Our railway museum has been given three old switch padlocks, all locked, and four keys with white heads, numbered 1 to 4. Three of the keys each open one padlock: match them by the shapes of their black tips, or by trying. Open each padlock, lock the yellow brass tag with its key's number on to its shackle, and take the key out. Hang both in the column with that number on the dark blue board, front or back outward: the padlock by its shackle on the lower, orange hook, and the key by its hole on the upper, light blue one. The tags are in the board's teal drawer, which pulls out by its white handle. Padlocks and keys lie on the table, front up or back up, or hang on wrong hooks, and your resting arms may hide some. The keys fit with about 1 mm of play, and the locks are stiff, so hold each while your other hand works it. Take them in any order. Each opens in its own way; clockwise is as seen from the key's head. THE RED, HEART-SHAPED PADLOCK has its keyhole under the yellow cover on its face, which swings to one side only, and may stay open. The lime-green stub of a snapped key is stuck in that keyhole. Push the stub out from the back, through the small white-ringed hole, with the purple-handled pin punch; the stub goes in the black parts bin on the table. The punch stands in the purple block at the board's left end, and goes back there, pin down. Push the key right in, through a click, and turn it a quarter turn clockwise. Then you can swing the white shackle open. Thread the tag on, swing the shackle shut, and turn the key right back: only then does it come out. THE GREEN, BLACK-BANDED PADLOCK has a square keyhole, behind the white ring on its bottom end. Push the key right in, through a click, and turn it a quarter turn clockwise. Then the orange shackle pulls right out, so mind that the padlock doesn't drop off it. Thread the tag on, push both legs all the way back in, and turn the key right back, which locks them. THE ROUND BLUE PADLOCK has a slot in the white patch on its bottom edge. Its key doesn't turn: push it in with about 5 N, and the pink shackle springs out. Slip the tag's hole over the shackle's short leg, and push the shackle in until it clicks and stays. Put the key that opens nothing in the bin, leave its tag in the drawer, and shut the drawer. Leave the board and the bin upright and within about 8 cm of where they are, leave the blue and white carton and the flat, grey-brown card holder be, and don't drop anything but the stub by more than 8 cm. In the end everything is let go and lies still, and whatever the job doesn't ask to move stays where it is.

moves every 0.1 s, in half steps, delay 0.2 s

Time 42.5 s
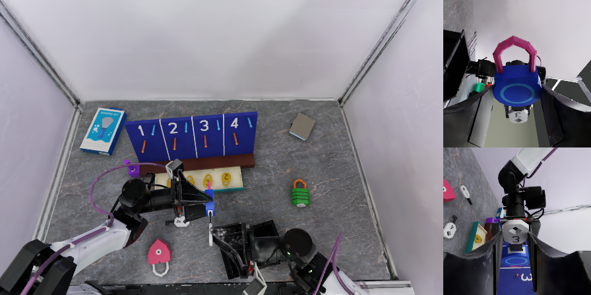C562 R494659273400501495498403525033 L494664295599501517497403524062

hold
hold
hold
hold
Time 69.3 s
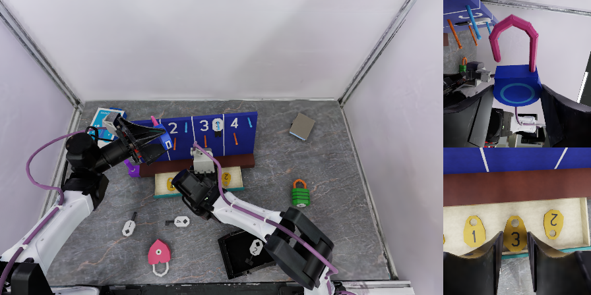C562 R489705328497563577599489513033 L463648335579509560506400506062

R498360457545396473490 L472482422605522609490
R490356457554392477490 L470486423604524613490
R479360455567392480490 L471504427597526619490
R475364452576394482490 L470522431592528622490
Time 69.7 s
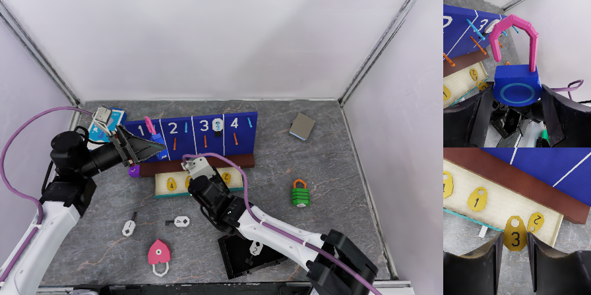C562 R493690320468557576579472555033 L459642326578516560548424457062

R471368447587398486490 L477530429585534626490
R468364442594400491490 L477532427583538629490
R465362438604404497490 L477528429579544630490
R464360434609408501490 L476526430577548630490
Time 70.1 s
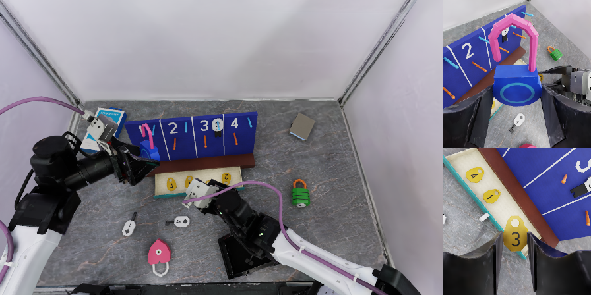C562 R492676310437540566541446573033 L457640317574530561566486427062

R468364432615416508490 L478530433573552629490
R471366429618420512490 L481534435569556628490
R476372423619426518490 L483540436562562625490
R480374421622430521490 L484540440559566624490
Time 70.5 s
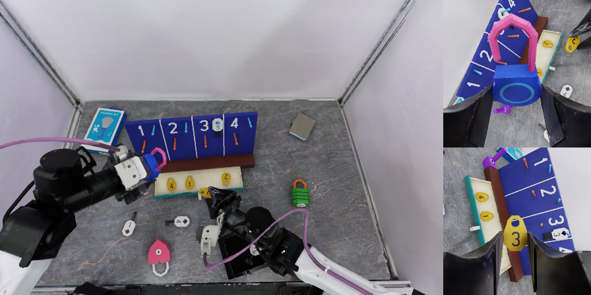C562 R489665300412517545511416554033 L457640308567547558536548420062

R483386418620434524490 L487544443555570623490
R485396415618436524490 L489548443551574622490
R481430437599444520490 L501552444541572606490
R479466455579454515490 L510554446531566591490
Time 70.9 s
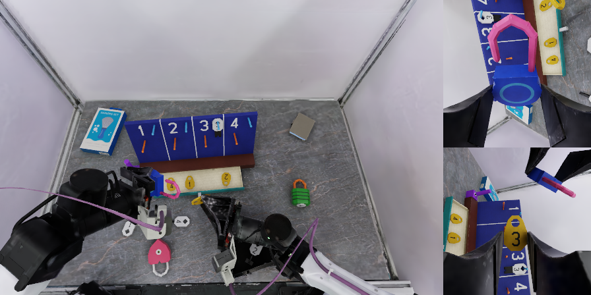C562 R486653290401494512507400505033 L460645299554567551468573439062

R480494484551470507490 L518558453515552566490
R481504505530484503490 L523564458503540551490
R489488507520492506490 L508556473498522535490
R494472508514498509490 L495546481496512526490
